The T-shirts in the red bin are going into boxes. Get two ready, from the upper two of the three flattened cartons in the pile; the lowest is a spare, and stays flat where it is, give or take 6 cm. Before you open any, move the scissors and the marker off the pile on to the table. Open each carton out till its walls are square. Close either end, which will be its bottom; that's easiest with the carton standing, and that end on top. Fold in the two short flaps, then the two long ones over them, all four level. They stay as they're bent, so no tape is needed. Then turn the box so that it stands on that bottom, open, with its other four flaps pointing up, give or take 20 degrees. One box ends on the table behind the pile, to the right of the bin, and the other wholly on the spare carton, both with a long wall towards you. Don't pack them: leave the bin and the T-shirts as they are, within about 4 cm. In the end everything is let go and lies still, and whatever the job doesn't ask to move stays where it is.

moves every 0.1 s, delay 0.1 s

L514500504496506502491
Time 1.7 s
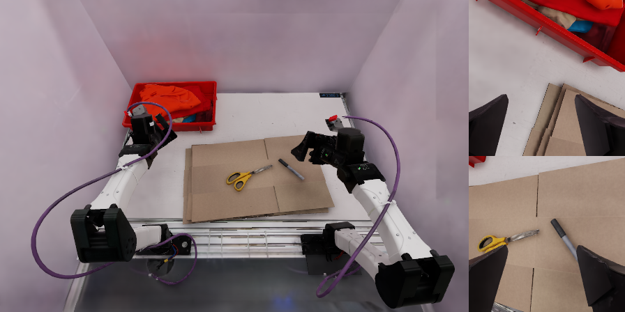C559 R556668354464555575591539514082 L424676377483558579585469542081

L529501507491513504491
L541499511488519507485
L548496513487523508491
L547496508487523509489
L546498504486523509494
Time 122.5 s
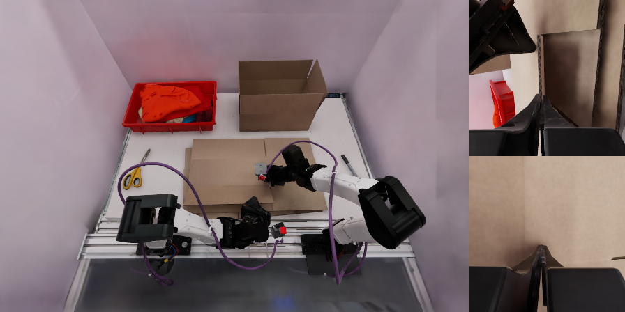C559 R526703342429567520499470596000 L514697321550544574499587450002

R501461502518493509500 L472480502483500502499
R497463504518494509500 L472483502484500501499
R498461506520495509500 L466486502483500501499
R500464506519496508500 L462491502482500501499
R501466507519496508500 L462495501482501501499
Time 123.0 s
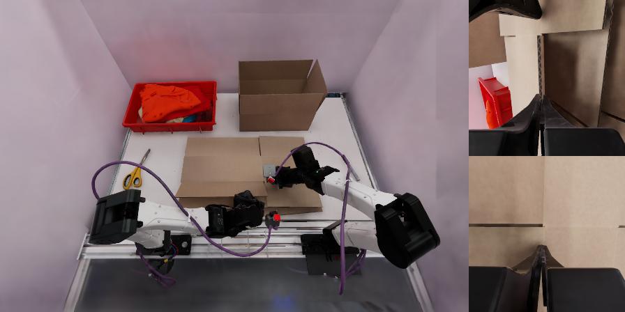C559 R529700338428566520497468595000 L506691324550554568498579439002

R495466505521497508500 L456496501480501501499
R487468502521497508500 L454498499479501501499
R483470502521497507500 L458500497480502502499
R481469503522498507500 L456500496480502502499
R481468506523501508500 L457499496480503502499
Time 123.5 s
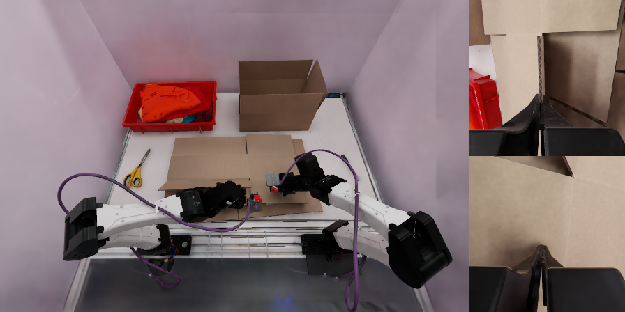C559 R530699331428565522494462592000 L489687329549567556502564423002

R481467509523502509500 L461498495480504502499
R474464504526504508500 L468500495480505500499
R467461499529506508500 L476500493479506498499
R465460496530507508500 L483501492480507497499
R463459497530512507500 L490505492479507495499
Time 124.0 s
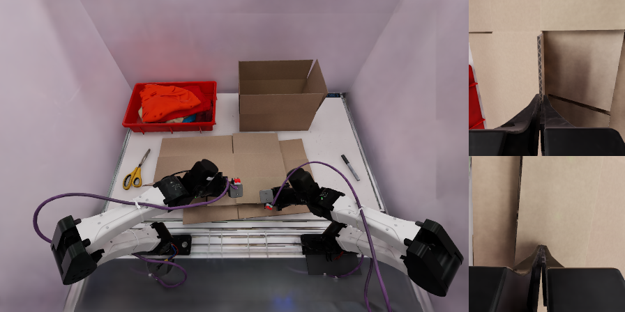C559 R524702319431568526485451586000 L474688334547577543505546412002

R463459502529517507500 L498508493479507493499
R463460504527519508500 L504510494479506492499
R459458503526520510500 L507504491485506493499
R453452503526522513500 L509498488490506494499
R453445508521519519500 L509495485493505495499
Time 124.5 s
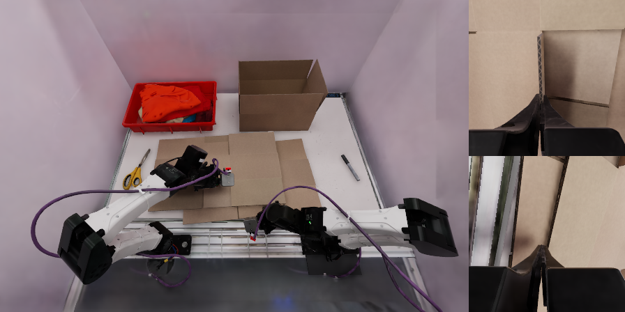C559 R518706311448572546476436573000 L471692336550581530505532405002

R454447506518517521500 L510495485493505495499
R452453509514516521500 L510495485493504495499
R441459504514514519500 L510495486493504495499
R436464499511511518500 L509495486494504495499
R435466505509510519500 L509496489495503495499
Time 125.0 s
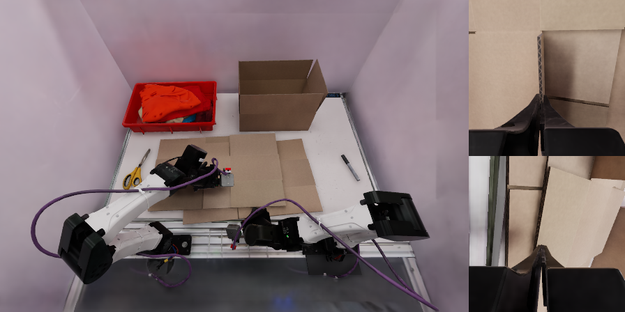C559 R508703309456565562479425563000 L471692335551582528504530405002

R434466512506508522500 L508496492496502496499
R438466514504506522500 L506497495498501497499
R436469515503504522500 L505497497
R433469518503503522500 L503498499
R435467516503502522500 L503498499
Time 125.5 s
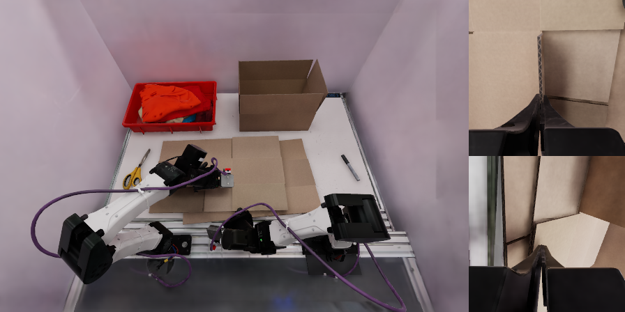C559 R494705311460563567482423561000 L472692333553581523502526404002

R440475515503501521500 L502499500
R448480513503500521500 L502499500
R455479510503500520500
R459481509503500520500
R462481508502499521500
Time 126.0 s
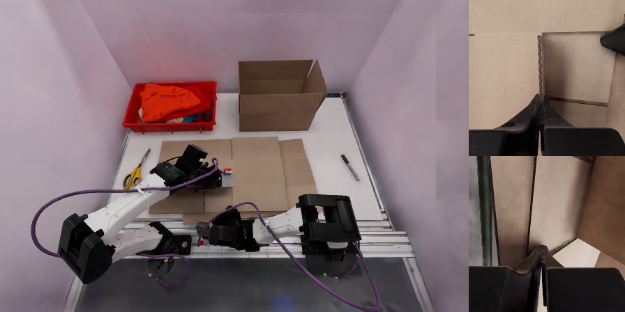C559 R485710315460561569484421560000 L473691332554581523503526403002

R464486507501499520500
R467486506500499519500
R470489505499499517500
R472492503498498516500
R473495502497498515500
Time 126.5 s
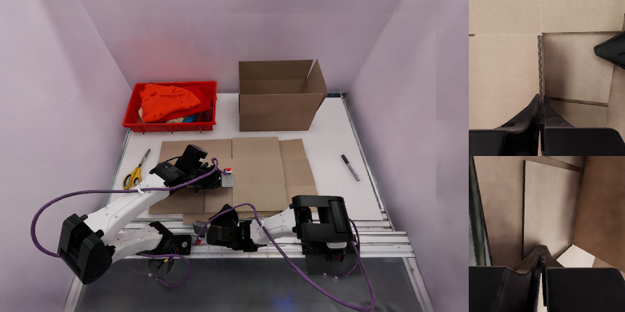C559 R482710316459555573488418556000 L473691332554581523503526403002

R475498501496497515500
R476501500495497514500
R477504500495497513500
R478504499494496513500
R479504498494496512500
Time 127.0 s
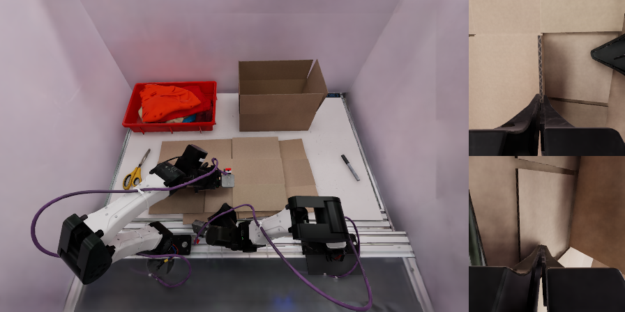C559 R481710317458551575492416553000 L473691332554581523503526403002

R480504497493495511500
R480504497493495511500
R481504496492495510500
R481504496492495510500
R481504496492495510500
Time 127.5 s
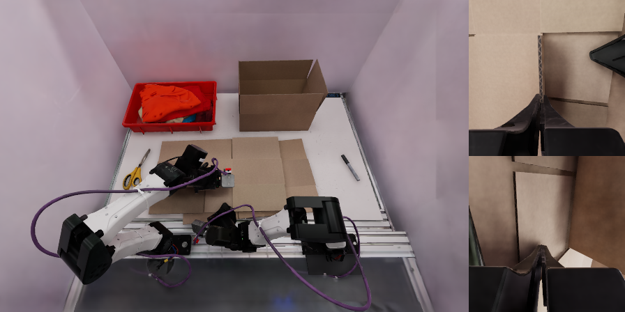C559 R481710318458551575493415553000 L473691332554581523503526403002

R481504496492495510500
R481504496492495510500
R481504496492495510500
R481504496492495510500
R481504496492495510500
R481504496492495510500
R481504496492495510500
R486507497492495510500
R492509498492495510500
R492509498492495510500 L501487500
R492509498492495509500 L503473499502500500499
R491509498492495506500 L507459499503500500499
R492510498492495505500 L510447498505500500499
R492510498492495505500 L509456498504500500499
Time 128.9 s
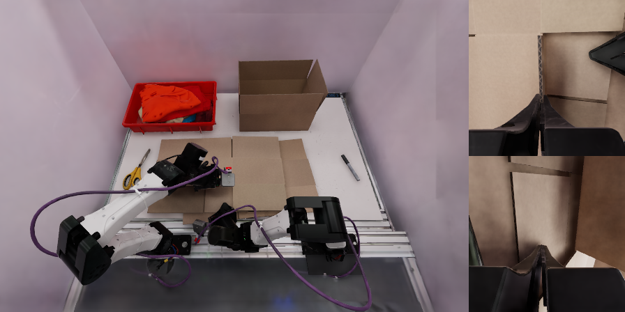C559 R481709318456548576497415552000 L474686332554581524502527404002

R491510497491495505500 L512457498504499499499
R491510497491495505500 L515457498504499499499
R491510497491495505500 L518453498504499499499
R491510497491495505500 L523453498504499499499
R491510496491495505500 L526457498503498500499
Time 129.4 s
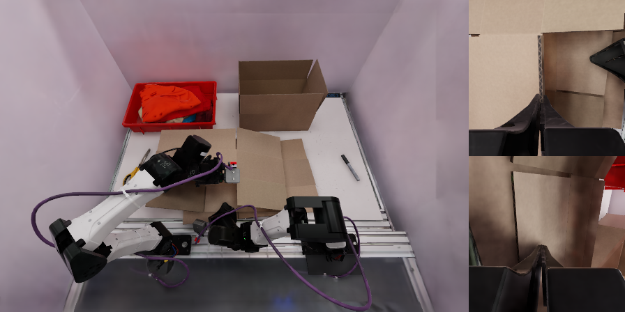C559 R481709318456548576497415552000 L478670331555579529501534406002

R491510496492495505500 L527461499502498500499
R491510496492495505500 L531463499503498500499
R491510496491495505500 L533465499503498500499
R491510496491495505500 L534468499503498500499
R491510496491495505500 L537470499503498499499
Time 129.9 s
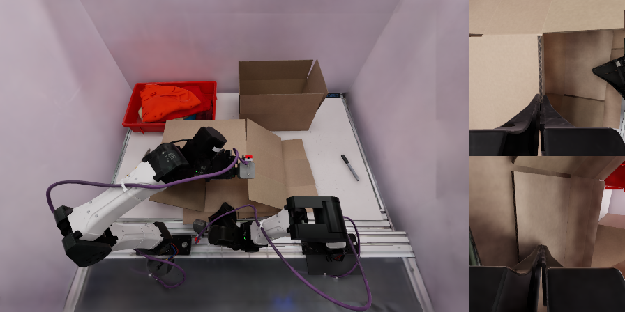C559 R481709318456548576497415552000 L490654330555577534501540408002

R491510496491495505500 L539473500503497500499
R491510496492495505500 L540476500504497500499
R491510496492495505500 L543479500504497500499
R491510496492495505500 L543484500505497500499
R491510496491495505500 L541487500505497501499
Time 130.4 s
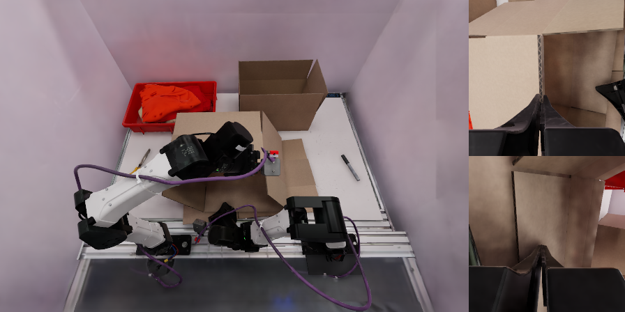C559 R481709318456548576497415552000 L505643329556574538501545411002

R491510496491495505500 L540492501504497502499
R491510496492495505500 L536497502504496502499
R491510496492495505500 L530500502503496503499
R491510496492495505500 L519504503502496503499
R491510496492495505500 L516505503502496503499
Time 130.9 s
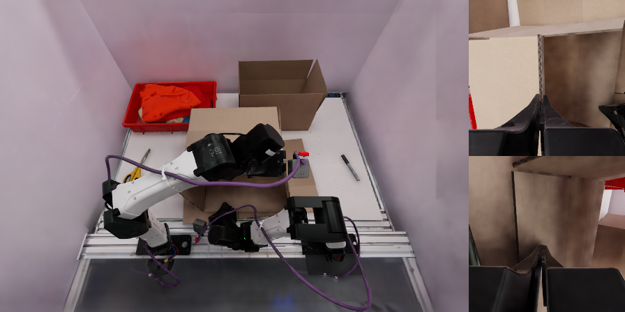C559 R481709318456548576497415552000 L520639327558570541501550413002

R491510496491495505500 L513506504501496504499
R491510496491495505500 L513506504501496504499
R491510496492495505500 L513507504501496504499
R491510496492495505500 L509508503501496504499
R491510496492495505500 L507508504501496504499
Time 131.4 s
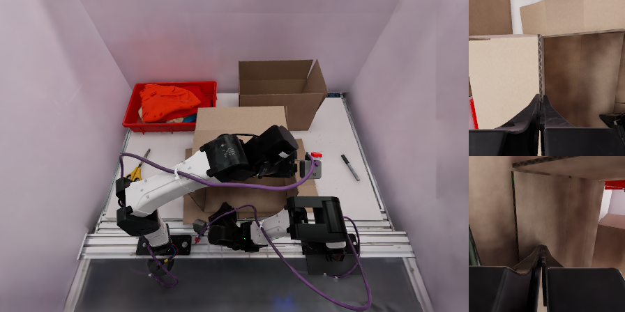C559 R481709318456548576497415552000 L525639327558569542501551414002

R491510496492495505500 L507508504501496504499
R491510496492495505500 L507508504501496504499
R491510496492495505500 L505508504500496504499
R491510496492495505500 L502509504500496504499
R491510496492495505500 L499509504500496504499
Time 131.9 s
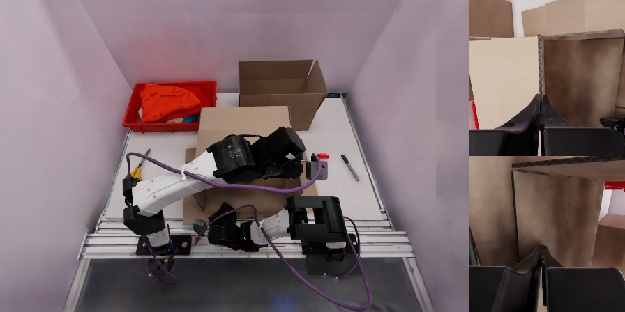C559 R481710318456548576497415552000 L528639327559569543501552415002

R491510496492495505500 L497509504500496505499
R491510496492495505500 L497509504500496505499
R491510496492495505500 L497509504500496505499
R491510496492495505500 L497509504500496505499
R491510496492495505500 L495508504500496504499
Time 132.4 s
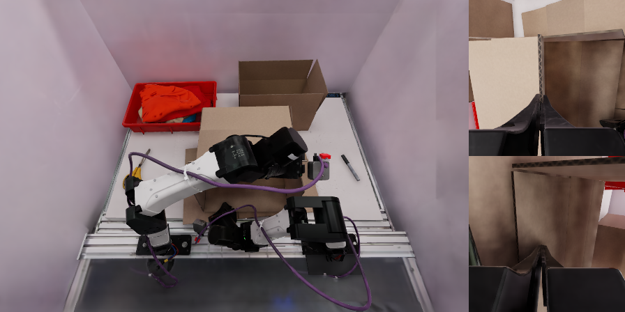C559 R481709318456548576497415552000 L530639327558569543501552415002

R491510496492495505500 L493508504500496504499
R491510496491495505500 L493507503499497504499
R491510496491495505500 L493507503499497504499
R491510496491495505500 L493507502499497504499
R491510496492495505500 L493507502499498503499
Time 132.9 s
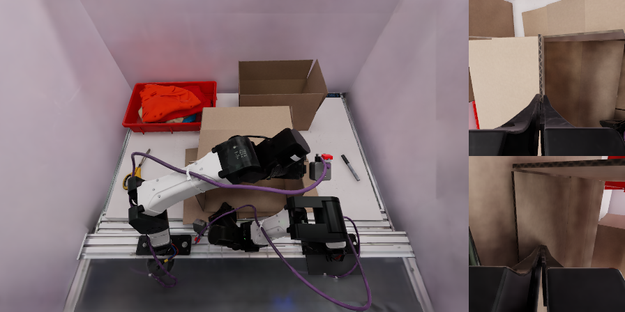C559 R481709318456548576497415552000 L530639327558569544501553415002

R491510496491495505500 L494507502499498503499
R491510496491495505500 L494506502499498503499
R491510496491495504500 L495506502499498503499
R491510496491495504500 L495506502
R491511496491495504500 L496505501
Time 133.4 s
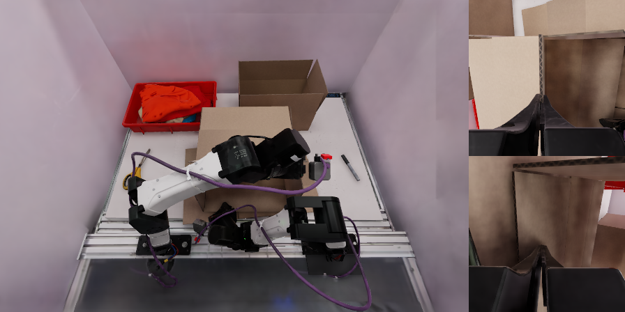C559 R481709318456548576497415552000 L529639327557570544502553415002

R491511496491495505500 L496505501
R491510496491495505500 L496505501499499502536
R491511496491495504500 L497505501499499502536
R491510496492495504500 L499504501500501501530
R491510496492495505500 L508491498502504496500
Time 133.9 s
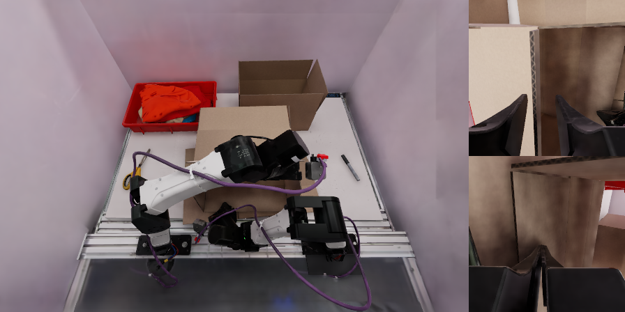C559 R481709318455548576497415552000 L525645328547576546502551414037

R491510496492495505500 L512483496502506492500
R491510496492495505500 L512480496503506491500
R492510496492495504500 L511480497502505491500
R495490496492495505500 L495468489503506490500
R499471496492495505500 L476457481502507489500
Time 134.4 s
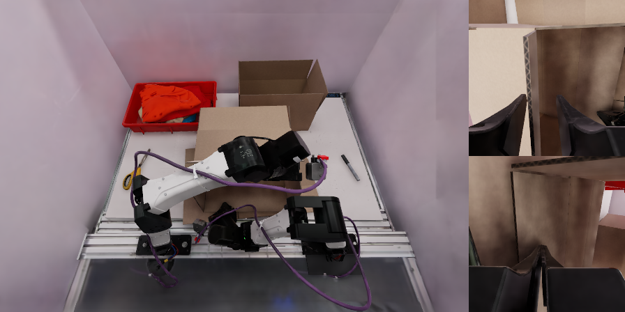C559 R481710318455548575497415552000 L527645328550574545502551414037

R512464494490495505500 L465453477502507490500
R524459492490496506500 L462457476501507491500
R526453494492498511500 L465470478500506496500
R512455497494500515500 L477492483499505502500
R511455498495500517500 L477503486499504505500
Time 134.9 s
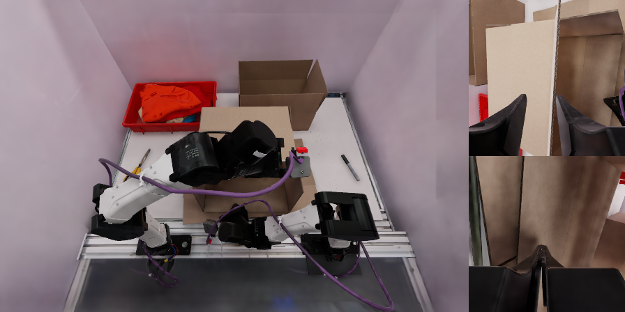C559 R494704315457561567486422562000 L515624322565562544506554416037

R513457498495500516500 L473503487500504506500
R521456498495500516500 L465498487501503505500
R511456499496501517500 L468495488501503503500
R511456499496501518500 L466498491503501504500
R514459498495501516500 L464506495504500506500
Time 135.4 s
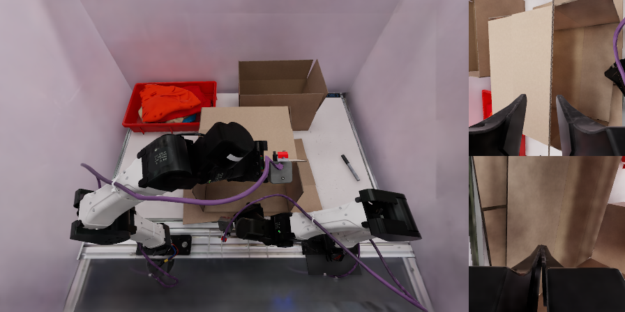C559 R505697313456563564488425566000 L506621319567561544504555417037

R523460497494500515500 L461512497505499509500
R514461498495501515500 L468511500505498508500
R514459498496501515500 L465509502506497508493
R515460498496500513500 L463510504507496508493
R520455498496500513500 L458513505508496510495
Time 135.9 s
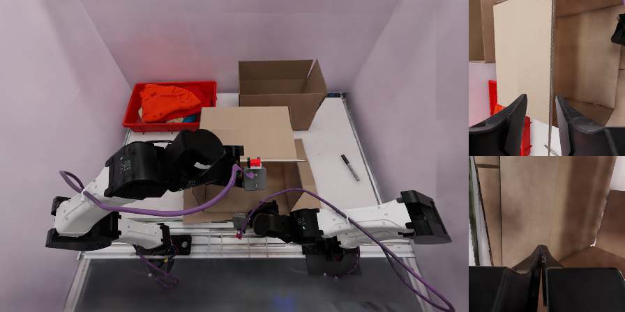C559 R518690311456567560488430570000 L492621318565559548504560420031

R511456499497500515500 L465511505507496509500
R506450500498501515500 L464509505508496509500
R502444502499501514500 L463510506508495509500
R502435503500501515500 L458513507508494511500
R498440503500501517500 L465511507507495510500
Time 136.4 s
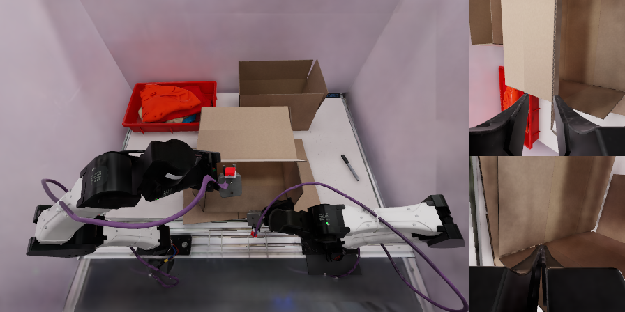C559 R527682311457570557488433573000 L480621318561557555504567426031

R498440504501500516500 L464510506507495509493
R499440504502500514500 L463512508507495510493
R499433505502500514500 L458515509508494511495
R495438505503500516500 L465512508507495510500
R498439506503500515500 L467514507506495510495
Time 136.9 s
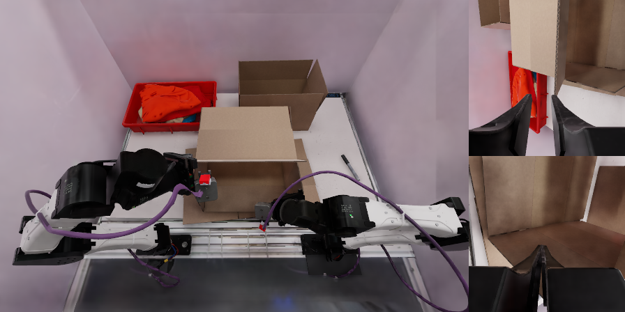C559 R532665311457569558491433574000 L464622319557553563505574433025

R501440506504499513500 L469517507505495510495
R503433507504499514500 L467523509504495511495
R498440506504498514500 L475520508503496510500
R508452510506499512500 L482525506501498508491
R518461514507499510500 L492531505499501506491
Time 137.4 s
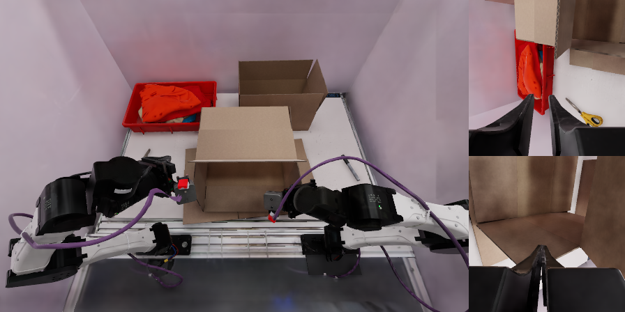C559 R536652312457569559492433573000 L451626321549551570506578438019

R527461519509500510500 L494541506497502506494
R531464521510500512500 L500543506495503503495
R530468520511498513500 L510541505493506500500
R528475520512496511500 L519543504491508499500
R513480515511494510500 L519532504493508499500
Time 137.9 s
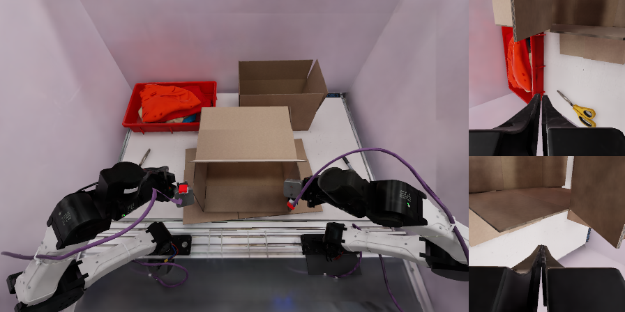C559 R556649319465568564499431573000 L446642323544558568504575434004

R497493511507490511500 L518533502492508497496
R483505509503486512500 L515534501491507496500
R482514509500487515500 L513542501488506495500
R481499511506488516500 L513534500490506496500
R473497511507486517500 L514534499489508495500
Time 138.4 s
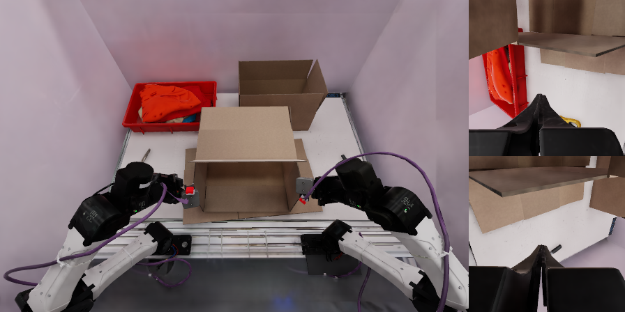C559 R563663318468578553502444583000 L449656323548564560504567426000

R470499513508486517500 L514534497488509494500
R472509514505488516500 L512542497486509494500
R477501516507491514500 L511536496488508495500
R464492514512488518500 L525530492491511492500
R452487513515487521500 L537525488493512489500
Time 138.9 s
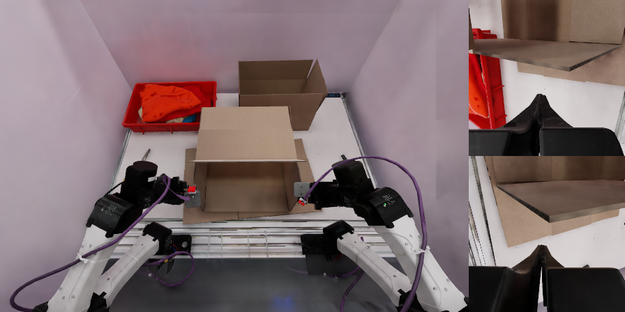C559 R560675315458582539500457590000 L451668323554568550503558419000

R456484515516489520500 L533519490494510490500
R452483516517491522500 L535520492495507489500
R449481520518493525500 L536519498496504489500
R454479520518494523500 L530518498497503491500
R452481524519495522500 L532518505500502492500
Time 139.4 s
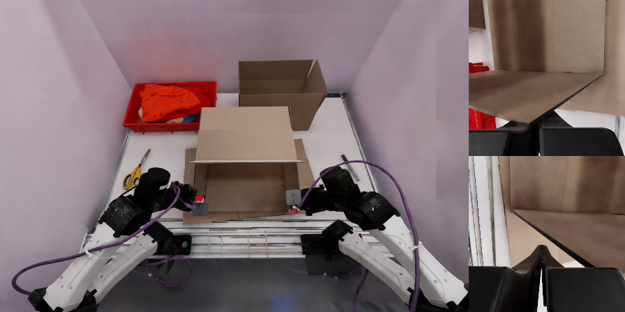C559 R548684312444577531492457590000 L464676319568562539496556417000

R449478532522497523500 L532516513504500491500
R454475532523498521500 L527515513503499493500
R454475538526498519500 L528516518506499494500
R454470545528500519500 L527513525509497496500
R458469544527501518500 L524514523508498497500
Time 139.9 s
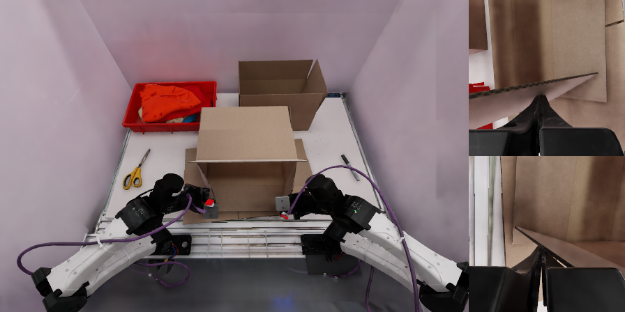C559 R539691316439572534490451587000 L473681323573554541498562422000

R460467545528501518500 L521513524509498498500
R463459545528501519500 L516506525510497497500
R465458545528500519500 L514505524510498498500
R467456542528499518500 L512506521509499499500
R470455536526498517500 L509505516507499500500
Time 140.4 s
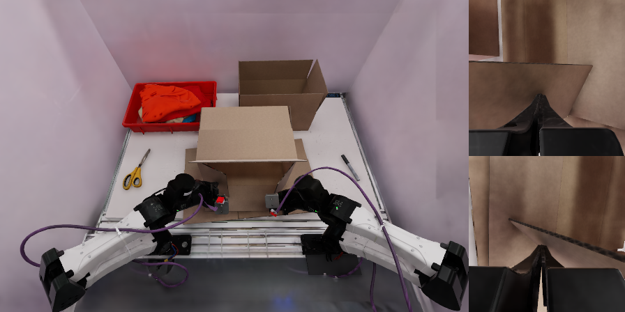C559 R533696323438568540491443582000 L480684330573549547500569428000

R473454533525498517500 L506505514506499500500
R476452532524498517500 L504505512506500500500
R477453532524498516500 L503507512505500501500
R479454532523499515500 L502508512504500501500
R479455531523498515500 L502507512504499501500
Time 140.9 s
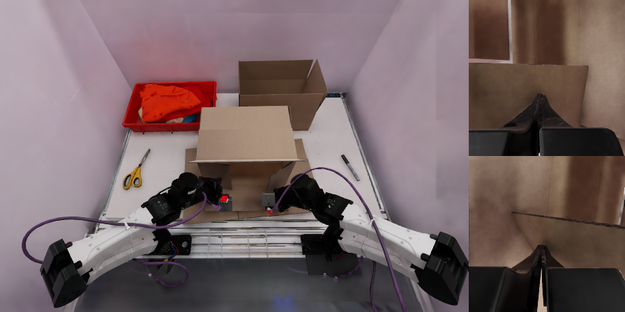C559 R531697327437564544491438578000 L482685334574545550501574432000

R480455530523498515500 L502507511504499501500
R481455527521499515500 L501508507
R482454524520499515500 L500508505
R482453522519499515500 L498507504
R483453521519499514500 L498508503
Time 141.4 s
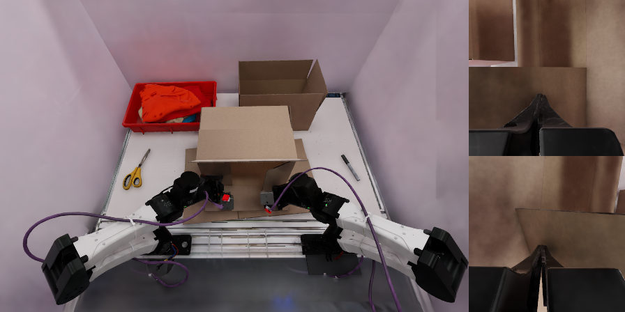C559 R530697330437562546491435575000 L483685336574543552500576435000

R483454520518499514500 L498509503
R484454520518499514500 L497510502
R484456519517499514500 L497509502
R485459517515499513500 L497507501
R487466514513499511500 L499503500
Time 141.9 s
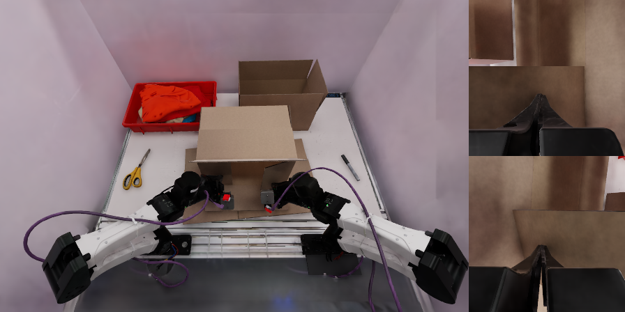C559 R529693332434557549493430571000 L482687337573544552500576435000

R489474511509499509500
R491479509507500507500
R493484506505500505500
R495488504503500504500
R496492502502500502500
